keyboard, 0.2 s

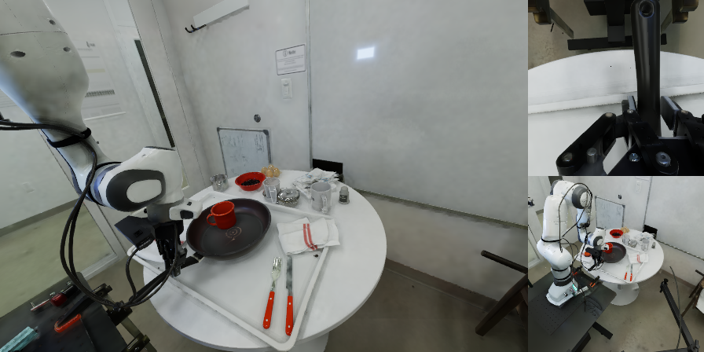R -320 444 382, -16 96 -22, -79 1 61, 35. Camera 517, -6 44 90, 99 14 0

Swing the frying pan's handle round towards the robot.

> z24
